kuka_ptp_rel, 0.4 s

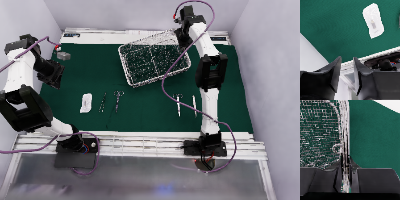R joints 11 136 133 -61 1 -8, 525 -210 118, 43 6 -90, 31 -95 8, 9. L joints 22 86 79 -75 8 45, 240 406 163, 17 -8 -98, -40 -92 1, 28. Camera -185 -47 869, 45 1 -89, 3 -100 0

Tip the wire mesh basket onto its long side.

R: PTP_REL {A1 -0.03, A2 -0.30, A3 -0.41, A4 2.99, A5 -0.21, A6 -0.22}
R: GRIP(0.0)
